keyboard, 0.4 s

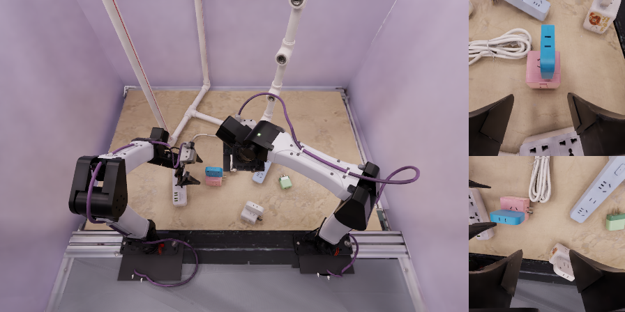R 23 674 324, -12 92 36, 99 10 6, 75. L -133 785 363, 89 45 -5, -5 0 -100, 87. Camera 855, 0 88 48, 100 0 0

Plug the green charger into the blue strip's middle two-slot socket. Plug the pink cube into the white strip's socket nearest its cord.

R> d46 f5 s9 i6 q3 j1 x6 L> f1 w1
